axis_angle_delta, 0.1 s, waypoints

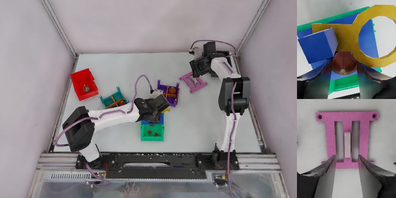R 504 -249 87, 46 26 -85, 50 -86 1, 36. L 215 18 105, 51 -14 -85, -26 -97 0, 39. Camera -174 13 968, 50 3 -87, 1 -100 -3

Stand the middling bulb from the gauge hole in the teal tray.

right position: 0.0 0.0 0.1; rotation: 0.67 -0.35 -0.66 0.3; gripper: 3.6
left position: 0.0 0.2 1.2; rotation: 0.56 0.21 0.80 0.3; gripper: 0.0
